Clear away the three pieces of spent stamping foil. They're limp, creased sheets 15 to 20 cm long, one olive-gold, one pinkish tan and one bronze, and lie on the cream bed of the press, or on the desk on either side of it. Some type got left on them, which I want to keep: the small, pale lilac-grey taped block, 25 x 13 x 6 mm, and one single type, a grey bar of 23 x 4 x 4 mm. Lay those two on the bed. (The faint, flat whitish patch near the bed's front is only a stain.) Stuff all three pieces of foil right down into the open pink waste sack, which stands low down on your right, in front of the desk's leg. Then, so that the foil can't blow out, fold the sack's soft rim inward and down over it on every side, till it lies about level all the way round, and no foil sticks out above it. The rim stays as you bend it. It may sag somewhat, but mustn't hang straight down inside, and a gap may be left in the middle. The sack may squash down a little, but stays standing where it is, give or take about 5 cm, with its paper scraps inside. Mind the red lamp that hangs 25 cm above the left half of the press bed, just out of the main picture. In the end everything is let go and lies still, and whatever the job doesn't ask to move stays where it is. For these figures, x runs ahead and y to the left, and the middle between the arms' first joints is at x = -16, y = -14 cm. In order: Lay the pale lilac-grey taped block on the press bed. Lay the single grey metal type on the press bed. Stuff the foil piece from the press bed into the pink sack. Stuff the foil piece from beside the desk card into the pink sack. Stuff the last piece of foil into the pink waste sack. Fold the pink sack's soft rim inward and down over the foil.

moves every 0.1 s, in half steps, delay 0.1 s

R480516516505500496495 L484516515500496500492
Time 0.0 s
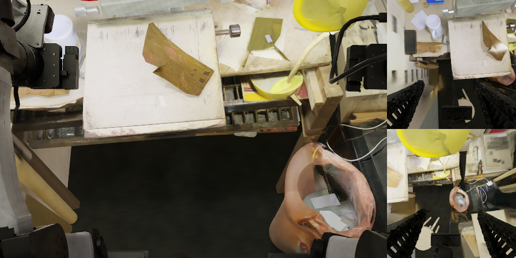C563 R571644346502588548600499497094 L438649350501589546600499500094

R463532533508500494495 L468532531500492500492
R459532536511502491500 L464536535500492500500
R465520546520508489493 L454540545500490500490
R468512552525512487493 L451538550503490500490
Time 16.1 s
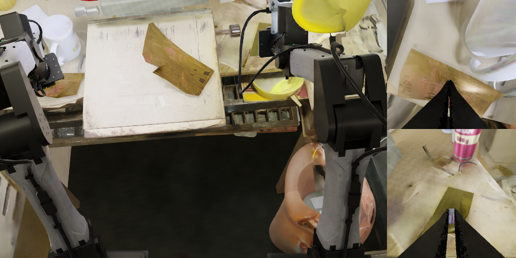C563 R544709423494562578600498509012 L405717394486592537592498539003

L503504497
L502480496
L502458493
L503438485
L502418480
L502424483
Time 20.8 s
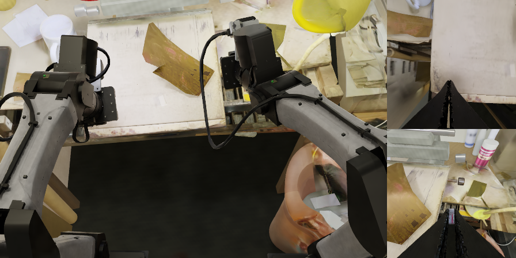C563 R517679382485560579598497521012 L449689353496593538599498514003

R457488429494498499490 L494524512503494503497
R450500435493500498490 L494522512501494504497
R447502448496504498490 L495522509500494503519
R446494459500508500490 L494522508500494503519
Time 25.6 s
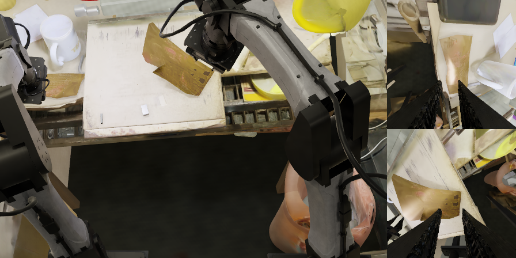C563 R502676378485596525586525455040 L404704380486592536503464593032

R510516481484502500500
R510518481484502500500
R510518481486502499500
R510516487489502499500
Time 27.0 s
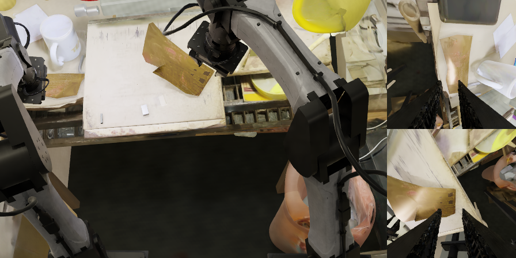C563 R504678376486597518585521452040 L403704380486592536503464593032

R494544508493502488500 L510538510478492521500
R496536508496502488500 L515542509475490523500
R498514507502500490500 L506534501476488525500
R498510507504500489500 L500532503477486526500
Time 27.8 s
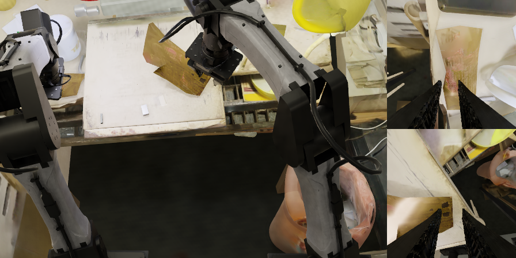C563 R504689377492599510585512449040 L406714384471594519501480598032

R495512507506498495500 L501524492494498508500
R497518505506498495500 L502526493495498507500
R495518504506498495500 L504526492495500507500
R495518504506498495495 L504524492495500507495
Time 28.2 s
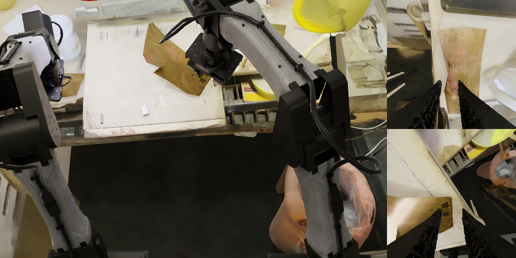C563 R504690377492599510585512449040 L405716383470594517499482598032

R497514503505498493495 L504522492495500507495
R497514503505498493494 L504522492495500507494
R498514501502498493494 L504522492495500507494
R500514500502498493494 L504520492495500507494
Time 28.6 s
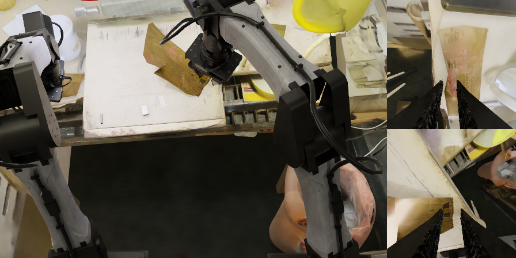C563 R503690377492599511585513449033 L405717383470594517499482598026

R500514500502498493494 L504520492495500507494
R500514500502498493494 L504518492497500505494
R502514499502498493494 L504516492495500504494
R503514497501500494494 L504514492496500501494
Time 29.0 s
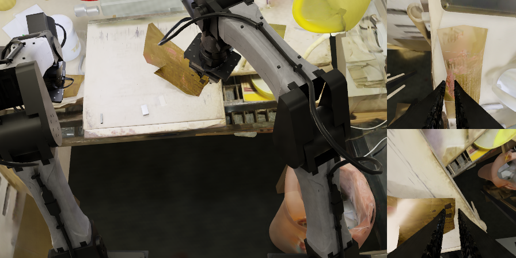C563 R503690378492599512585513449025 L405717384468593517500482598019

R505514496499500496494 L505514491496500498494
R505514496498500494494 L506514492497500497495
R505514493498500494494 L508514494497502497495
R505514493498500494494 L508512494496502495495
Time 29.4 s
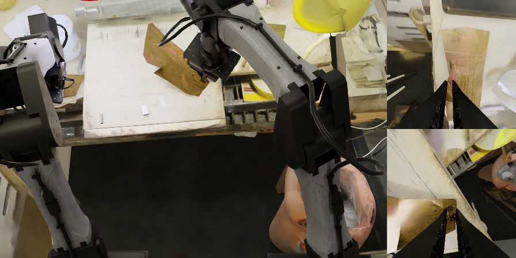C563 R503690378492599514585514450017 L404717383465592516500483598011

R505514493496500495495 L508512494498502494495
R503514495496500495495 L509512495498502494495
R503514495496500495507 L509512495498502494495
R503514495 L509512495498502494495
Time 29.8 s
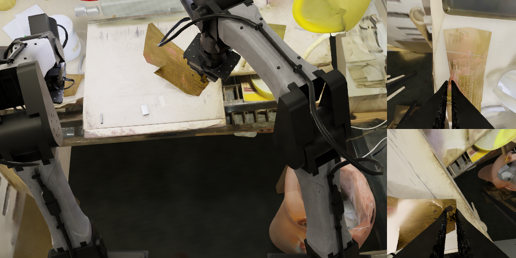C563 R503690378493599514585513450017 L404717383465592516500483598008

R503514495 L509512495498502494507
R503514495 L509512495498502494500
R503514495 L509512495498502494500
R503514495 L509512495498502494500
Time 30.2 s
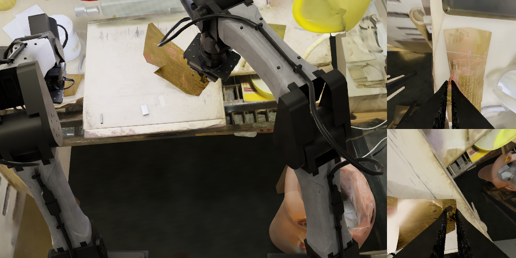C563 R503690378493599514585513450017 L404718383465592516500482598008

R503514495 L509512495498502494500
R503514495 L509512495498502494500
R503514495 L509512495498502494500
R503514495 L509512495498502494500
R503514495 L509512492498502494500
R503514495 L508512494498502494500
R508488491503500503490 L508490491498502494490
R512460490507500512490 L508468488498502494491
R518436480512498518484 L506446485498502494492
R515410475517496525487 L505424483498502494492
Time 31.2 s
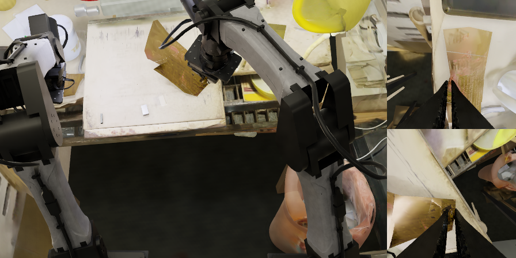C563 R504690377492599514585514450014 L404717383465592516500482598008

R522386451525488524487 L503398475505508493492
R525368436533482522487 L499372470516514495492
R519376438535480518490 L496360473526520494492
R510394456533482515490 L491372466527520496492
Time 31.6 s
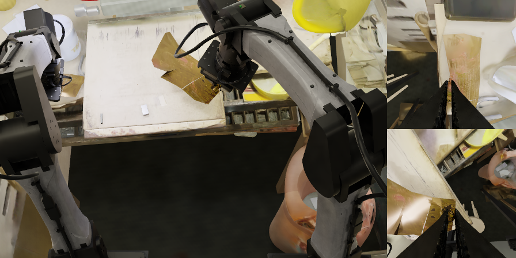C563 R509683368488598516585518451013 L406712381467593516502483599008

R503422475526484513490 L489400468522520495492
R499444480520484509490 L496424473516518495492
R496454488518486509490 L500442484512516496492
R492454496518488509490 L501442486513514497492
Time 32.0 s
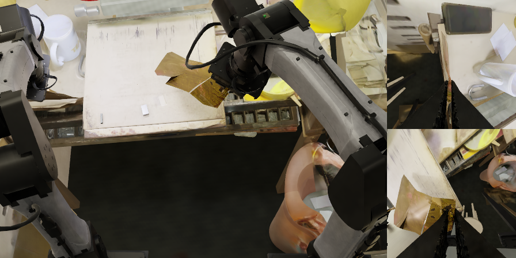C563 R513673360485596523587524457013 L404698376470591528508473596008

R487452503518490509490 L501440486515512496492
R487456506516492510490 L499436486516512497492
R487456506516492510490 L496434488517510499492
R488456504516492510490 L498438488516510500492
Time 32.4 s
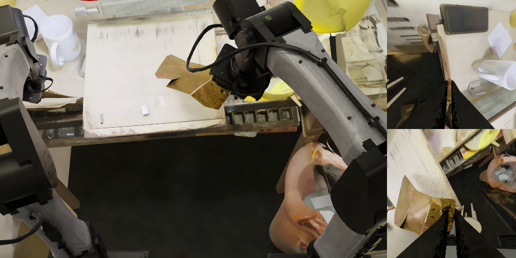C563 R513673359484596524588525459013 L404695375472591531512471595008

R488458504515494509490 L498442488514510499492
R488468504512496508490 L497440490517510499492
R489482506507498505490 L498442491514508499492
R494490508 L499448493514506499492
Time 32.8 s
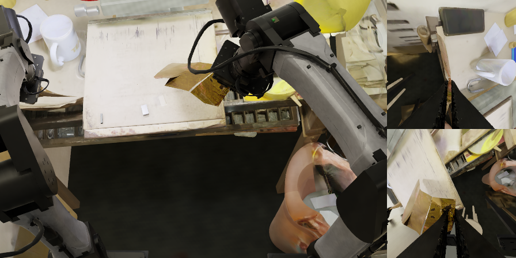C563 R512668359481594529588529462013 L404693374473590534514469594008

R497494505 L500452497513506500492
R497494505 L500454497513506500492
R498498504 L499454496511504501492
L497454497511504501492
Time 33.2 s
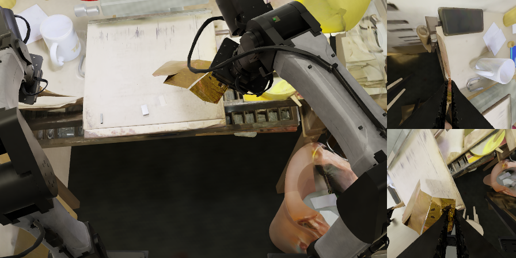C563 R512667360480593530588531463013 L404692374474590535515468594008

R500504500 L497458497511504501492
R500506500 L499472498507502499492
R500506500 L500488500
R500506500
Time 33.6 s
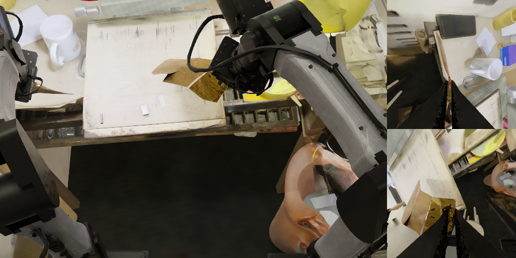C563 R512666360480593531588531463013 L403687373474588540516463592008

R500506500
R500506500 L500498503
R500506500 L498496504
R500506500 L498496504
R500506500 L498496504
R500506500 L498496504
R500506500 L498498504
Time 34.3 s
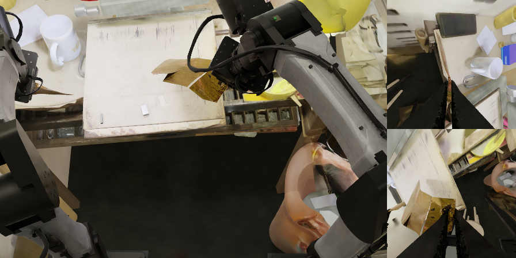C563 R512666360480593531588531463013 L404687373475588540516463592008

R500504500
hold
hold
hold
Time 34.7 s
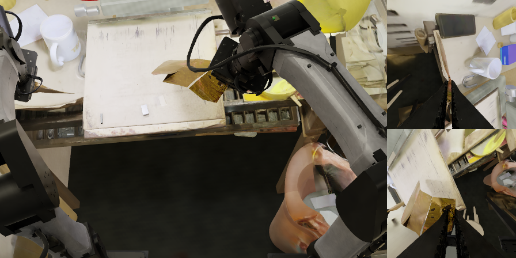C563 R512667360480593530588531463013 L404686373475588540516463591008

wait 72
R527506488499502496490 L508474491509510498492
R556512477498504488490 L519448482516518495492
R561514473498504488490 L520442481519520495492
R579514467497506484490 L527430473523524494492
R590512465500506482490 L533434468524528491492
R605516461501508476490 L539440463521532488492
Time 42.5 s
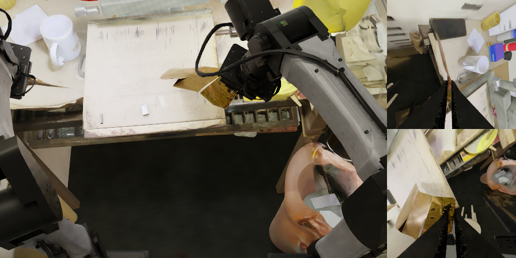C563 R517669357483595528588527460012 L404677373478584550521454586008

R583512469502506480490 L536462468514526489492
R583512469501504479490 L547470469514528489492
R587516468499504477490 L556474467513532487492
R605522461498506473490 L561466461517534486492
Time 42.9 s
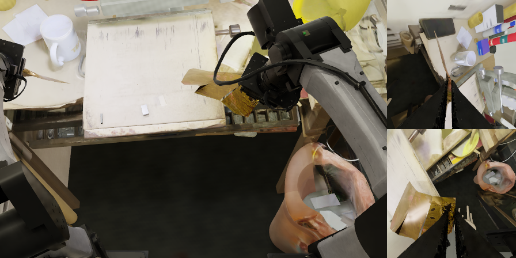C563 R528671353490596528588521457012 L407669371486579560528445579008

R583514469501504479490 L550470467514526489492
R583514466499504477490 L557478469514528486492
R587518465499504477490 L566486470513530481492
R602524458498506473490 L572486467515532480492
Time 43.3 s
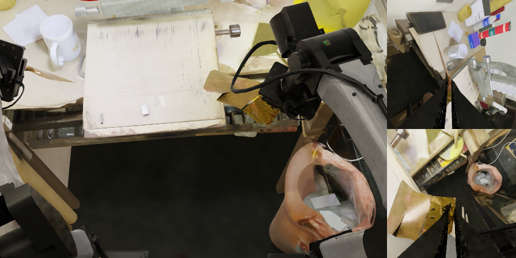C563 R539673349498596527588515454012 L413663369495573568533437570008

R580516465499504477490 L558486470513526484492
R578518470499502477490 L565484472515528483492
R586528469498502476490 L573488472516530482492
R600538465496506473490 L582488471518532480492
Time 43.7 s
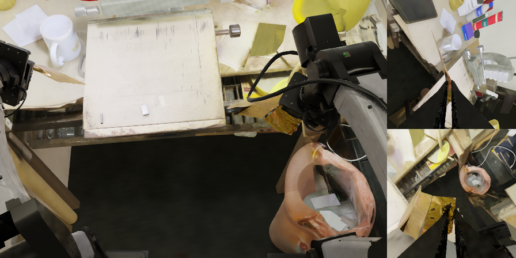C563 R550676345506596526587507451012 L420661367507569572535430563008

R577526474499504477490 L565488475516526485492
R571526486500494474490 L569480480520528486492
R575536491498486473490 L574480483523532484492
R589548489496482470490 L586480482526534481492
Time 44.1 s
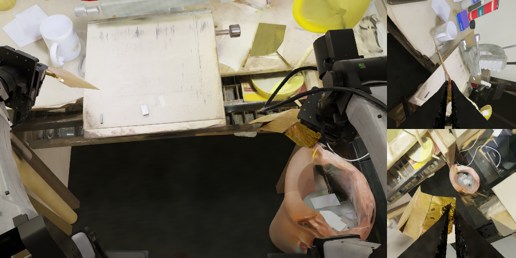C563 R560682340515597520586498449012 L427660364518564575535425556008

R570534494498484476490 L568480486523528487492
R565534501501482476490 L574478489524530485492
R569540506501480473490 L578478491526530484492
R582556500497480471490 L588480488528534480492
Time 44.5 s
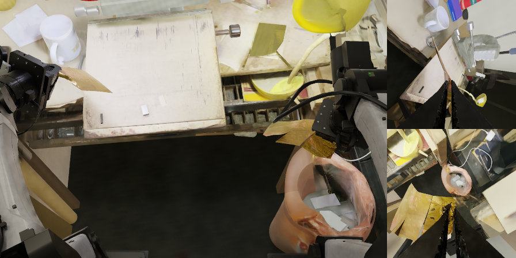C563 R569689338521596516589488455012 L435658363529557577535419546008

R565538504500484474490 L571480486523528484492
R565538507500484474490 L571476489522528482492
R569548508497482471490 L576478489520530481492
R582566500492482471490 L591484485522534477492
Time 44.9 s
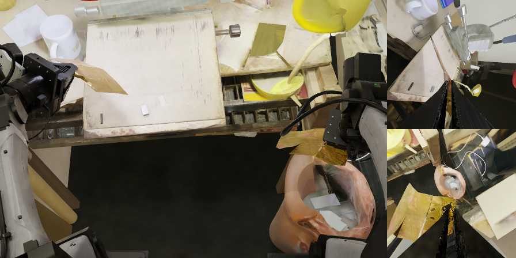C563 R577696338528595516590480462012 L444657363541549577534413537008

R567550502493486475490 L573484485519528482492
R568546507494484474490 L574484486518528480492
R573548507497482471490 L576482489519530479492
R584562499493482469490 L590488486518534475492
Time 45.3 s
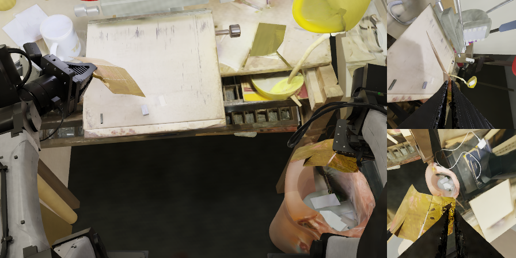C563 R585705337534593513591471470012 L453657363552541575530409529008

R567546497494486474490 L570486484516526479492
R565544507496484473490 L570484487518526480492
R569548508496482470490 L574484489519528479492
R577566499492482468490 L588490488519534476492
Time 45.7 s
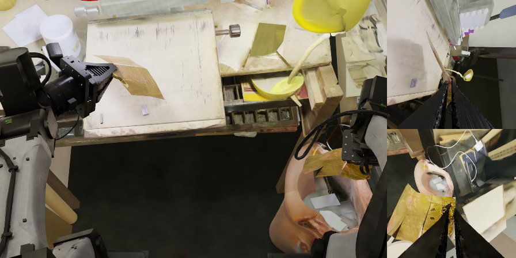C563 R593713337540591512590463478012 L463658363563533570524406523008

R563548498493486472490 L567490487518528480492
R561546505498488473490 L564492489515528480492
R560550510500490472490 L568496491516528479492
R564570502497494471490 L582502490514534476492
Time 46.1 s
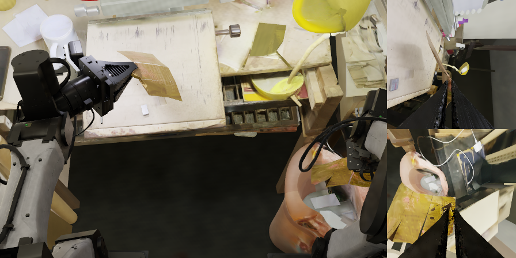C563 R600723336547588511588455487011 L473658363572523565517403515008

R550550498498496476490 L561500486512528480492
R549544504503496475490 L554492487515524483492
R549548509506498472490 L557488484517526483492
R549570504502498470490 L569498483515530480492
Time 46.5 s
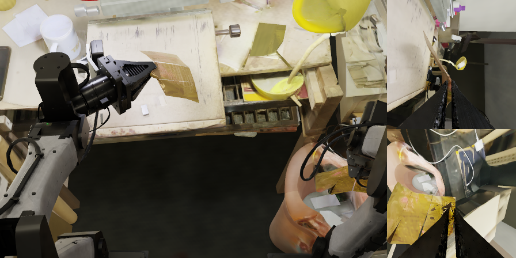C563 R605734337552585510585449492011 L482659364580514558510401510008

R540550496501500476490 L550502482511524486492
R541544500504500473490 L529494479510516490492
R545544507507500471490 L515486477511512494492
R542566501503500472490 L511492476510510497492
